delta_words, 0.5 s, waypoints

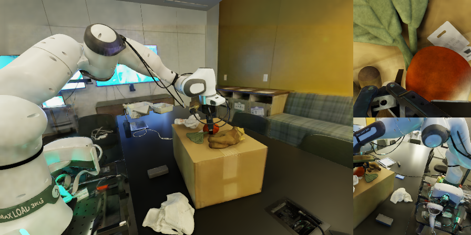R 173 332 747, 9 99 8, 13 -9 99, 85. Camera 613, -2 31 95, 100 6 0

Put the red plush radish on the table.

R right 1 down 2 away 1 ccw 1 close 1
